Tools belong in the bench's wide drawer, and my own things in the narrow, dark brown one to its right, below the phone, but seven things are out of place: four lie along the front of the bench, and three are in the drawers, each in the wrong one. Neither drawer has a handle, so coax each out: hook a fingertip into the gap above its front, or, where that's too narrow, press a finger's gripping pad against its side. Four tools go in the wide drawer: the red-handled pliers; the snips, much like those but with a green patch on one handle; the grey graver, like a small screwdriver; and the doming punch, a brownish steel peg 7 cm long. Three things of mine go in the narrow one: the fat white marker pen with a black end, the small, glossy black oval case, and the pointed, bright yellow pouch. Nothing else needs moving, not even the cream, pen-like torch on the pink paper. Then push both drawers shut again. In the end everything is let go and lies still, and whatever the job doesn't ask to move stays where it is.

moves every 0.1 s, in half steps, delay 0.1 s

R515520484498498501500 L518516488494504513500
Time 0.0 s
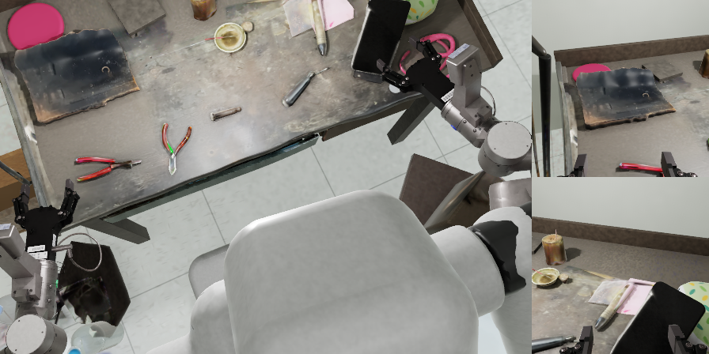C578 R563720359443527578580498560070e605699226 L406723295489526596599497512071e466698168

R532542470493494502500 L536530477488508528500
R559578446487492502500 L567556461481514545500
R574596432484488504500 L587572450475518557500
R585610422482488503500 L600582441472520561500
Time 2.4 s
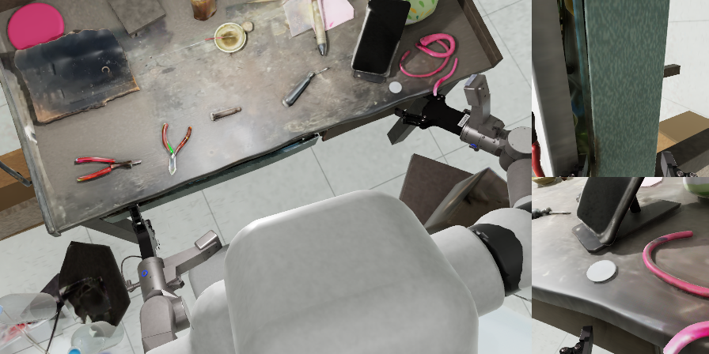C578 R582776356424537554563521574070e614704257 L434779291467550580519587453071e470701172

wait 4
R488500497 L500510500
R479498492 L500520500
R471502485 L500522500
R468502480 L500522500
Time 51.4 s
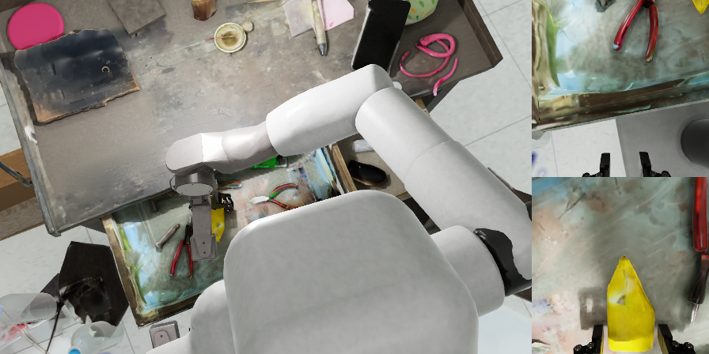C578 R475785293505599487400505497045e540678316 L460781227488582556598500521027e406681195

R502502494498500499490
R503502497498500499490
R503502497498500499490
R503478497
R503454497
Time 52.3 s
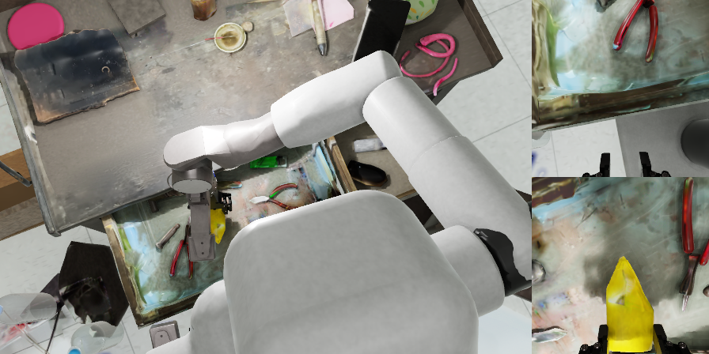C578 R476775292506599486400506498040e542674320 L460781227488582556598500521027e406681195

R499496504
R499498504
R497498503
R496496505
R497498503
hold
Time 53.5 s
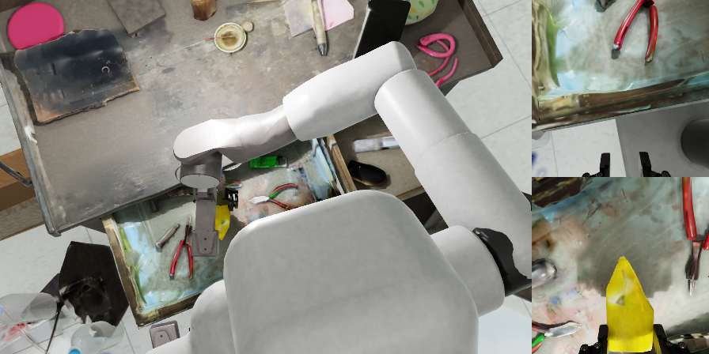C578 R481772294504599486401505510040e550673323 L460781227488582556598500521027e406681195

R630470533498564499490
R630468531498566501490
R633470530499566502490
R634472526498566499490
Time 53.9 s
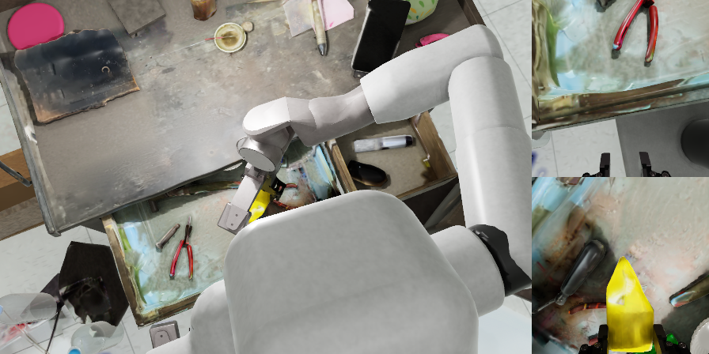C578 R505766301497599486416505553040e580671328 L460781227488582556598500521027e406681195

R634472526498566499490
R633472530498566499490
R635476528498568499490
R635482530500568500490
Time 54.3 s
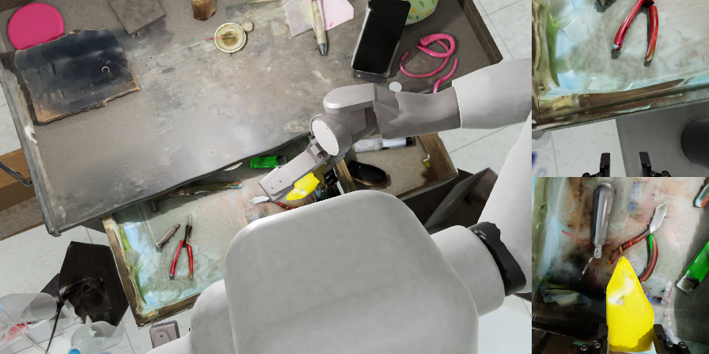C578 R531760307490599489450505586040e612666317 L460781227488582556598500521027e406681195

R637492529501568498490
R639500529499568498490
R634520528499564498490
R629540529499562498490
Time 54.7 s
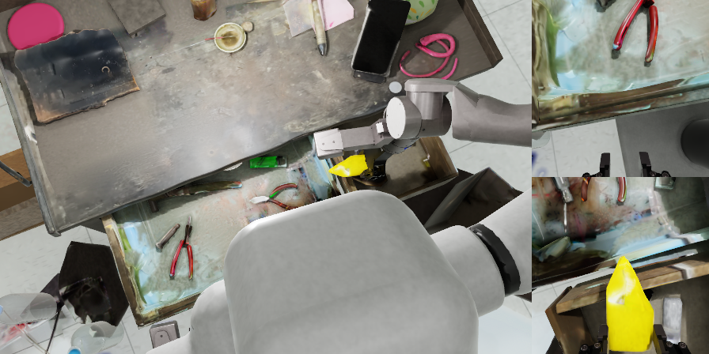C578 R557759314485599494495505600040e633656299 L460781227488582556598500521027e406681195

R618566523499556498490
R611586519499550496490
R581596507497534495490
R556596501497522497490
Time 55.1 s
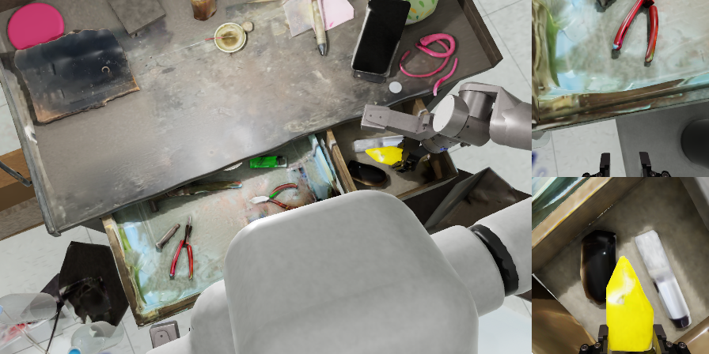C578 R577772320484599501533504594040e638650292 L460781227488582556598500521027e406681195

R523580494498510499490
R513566491
R501544490e491534504
R502528492e497524497
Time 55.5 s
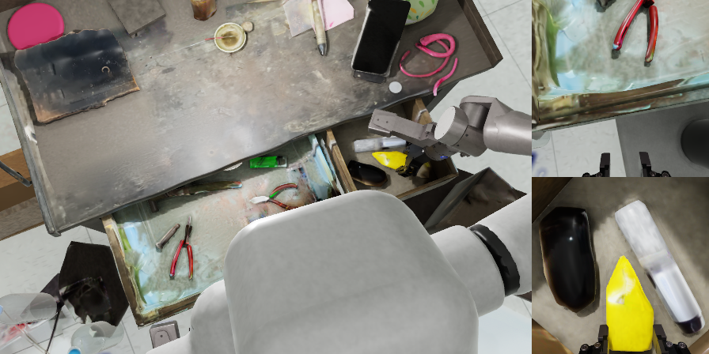C578 R582786321485599502539504592040e635656296 L460781227488582556598500521027e406681195

R505514491496500499514
R503506490498500499514
R501500498500500500512
R501502496
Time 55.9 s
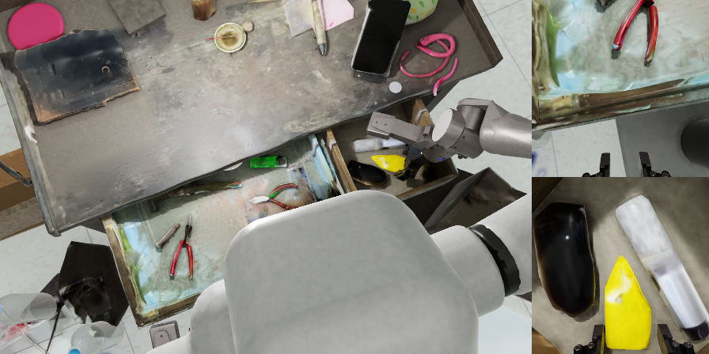C578 R582788321485599501539505592051e635659295 L460781227488582556598500521027e406681195

hold
hold
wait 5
R500478500
R500458500
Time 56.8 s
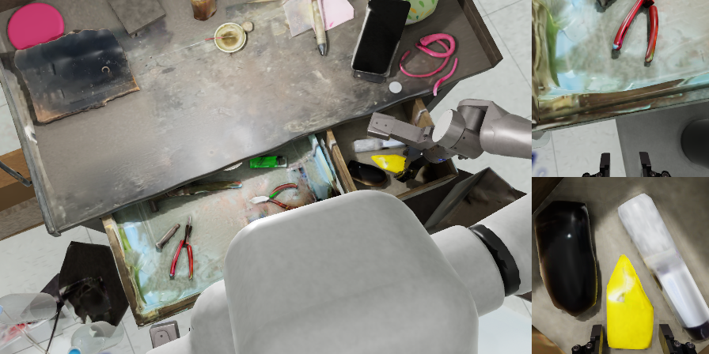C578 R582788320485599500539506592053e635658295 L460781227488582556598500521027e406681195

R498420499503502505500
R497392495508504509500
R496392476518514524500
R491406458527522537500
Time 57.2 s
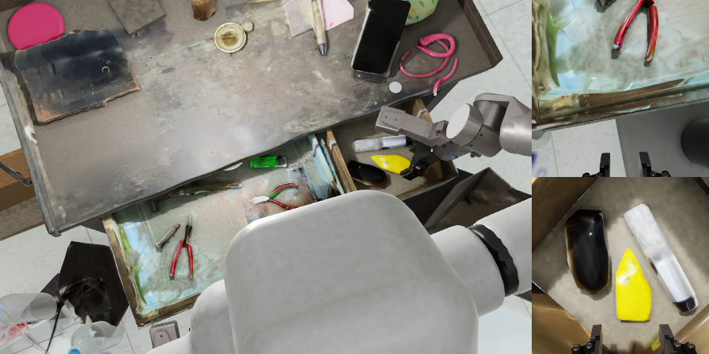C578 R581772319479598505541504591053e639646289 L460781227488582556598500521027e406681195

R504446420527532537489
R503474403528536539489
R501506380519540528482
R499526371508544517488e493584546
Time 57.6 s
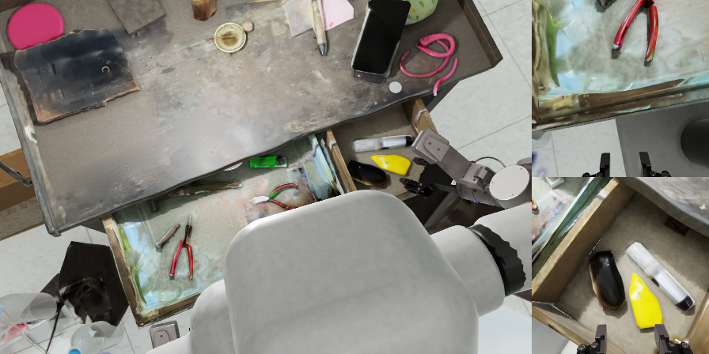C578 R579760308457583536561497580042e641635282 L460781227488582556598500521027e406681195

R487558384498536508490
R492588398488528499495
R491576437490516499500
R493556460492508500500
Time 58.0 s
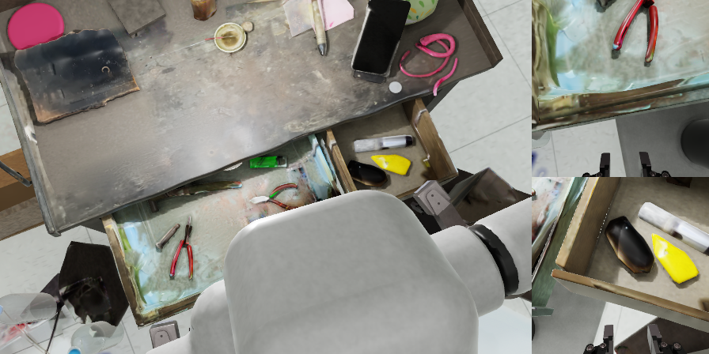C578 R578772289464581547578499562031e639654289 L460781227488582556598500521027e406681195

R501530484497504497500
R500510494
R503502497
R503502497
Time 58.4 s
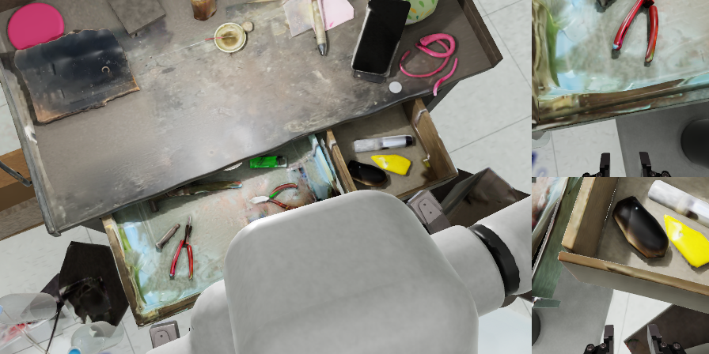C578 R577777286465582546580500560031e637662290 L460781227488582556598500521027e405681196

R502502499
hold
R500502506500500500500 L497500510
R496502515501500502500 L493502519502500501500
R488502534505500504500 L485502539508500502500
R482504547509502505500 L476502554510500503500
R475504559510500507500 L470502568510500503500e496490493
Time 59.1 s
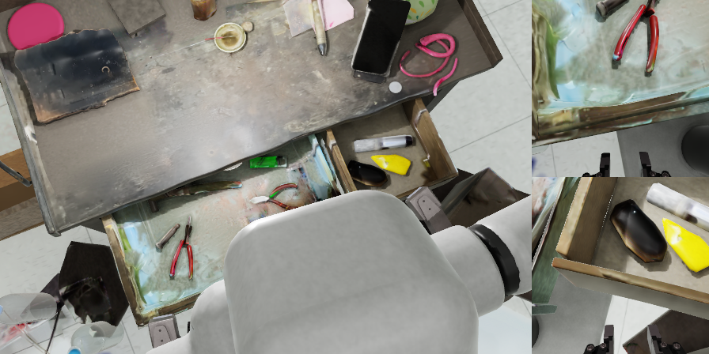C578 R576778289465581547580500560031e637662290 L459781231488581558598499521027e405680196

R471504566510500507500 L465502579511500505500e496490491
R469504580512500508500 L457500594515498504500
R462504595516500511500 L453500605517498505500
R460502603518502511500 L452498609519500505500
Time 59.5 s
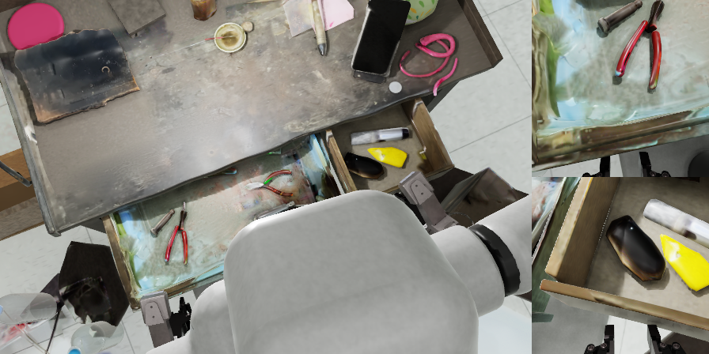C578 R571780300461577551580500561030e635664291 L453782245488577563598499520027e404679196

R459500601516502511500 L452498611519500505500
R459500601516500511500 L452498609519498505500
R458500602518500511500 L454496610519498505500e505514510
R458500602518502511500e487530501 L454496610517498505500e505516510
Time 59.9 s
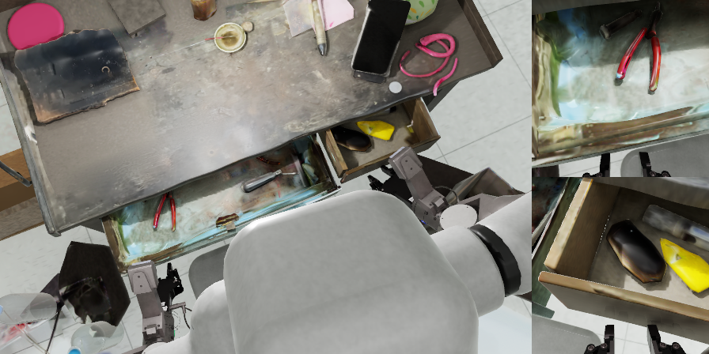C578 R565782316457570557580500561030e633668293 L446783263486570570598499520027e404680200

R459498601516502511500e488530499 L453496607517498505500
R468500584514502510500 L457496598517500505500
R471500573512500510500 L459494594517500505500
R477498558509500507500 L466494574513498504500
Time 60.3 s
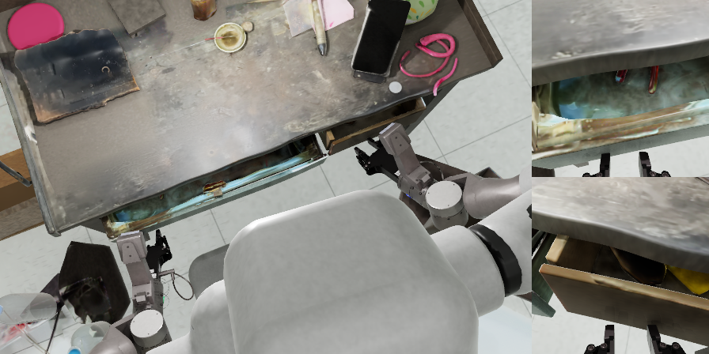C578 R558783332453562562580500560030e630674294 L439784281485562577598499520027e405683203

R481492551509502505500 L473494557510498503500
R488492536507502504500 L483494539506498502500
R490492528505502504500 L485494529
R494492521 L490494520e504504495
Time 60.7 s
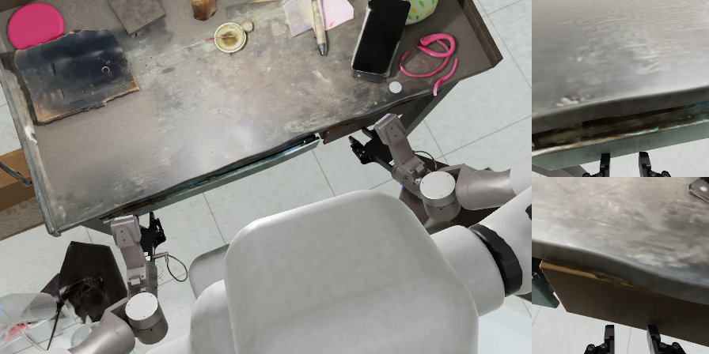C578 R556784338451559564580500560030e628676295 L435784289484559579598500520027e405685205

R495492517 L492494514e504504493
R496492513 L495494509
R496492513 L496496507
R496492513 L496496507
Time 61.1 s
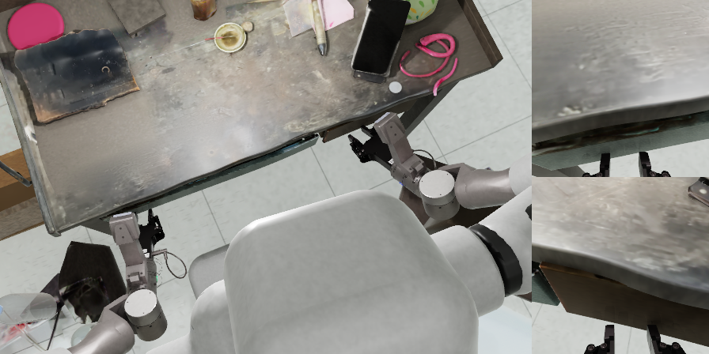C578 R556784339451559564580500560030e628677295 L434784291483559579598500521027e406686204

R496492513 L496496507
R498494508 L496496507
R498496506 L496496505
R498496506 L496496505
